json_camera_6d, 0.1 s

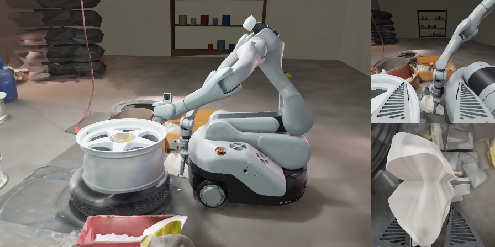R -7 310 2176, -4 92 40, 33 -36 87, 91. L -67 -52 1776, 13 0 99, 99 5 -13, 118. Camera 1073, 0 -94 -34
{"right": {"position": [-0.007, 0.310, 2.176], "rotation": [-0.944, -0.167, 0.286, 0.328, -0.364, 0.872], "gripper": 0.091}, "left": {"position": [-0.067, -0.052, 1.776], "rotation": [0.049, -0.999, -0.003, 0.990, 0.049, -0.133], "gripper": 0.118}}

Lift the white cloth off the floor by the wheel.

{"right": {"position": [-0.003, 0.310, 2.171], "rotation": [-0.944, -0.156, 0.290, 0.328, -0.364, 0.872], "gripper": 0.092}, "left": {"position": [-0.067, -0.052, 1.776], "rotation": [0.049, -0.999, -0.003, 0.990, 0.049, -0.133], "gripper": 0.120}}
